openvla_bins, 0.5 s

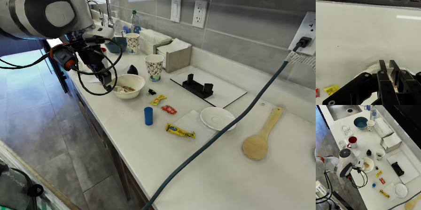R -193 -70 583, 14 71 69, -66 -46 60, 9. Camera 393, 0 -77 -64

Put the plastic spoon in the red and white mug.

147 85 116 83 96 166 0
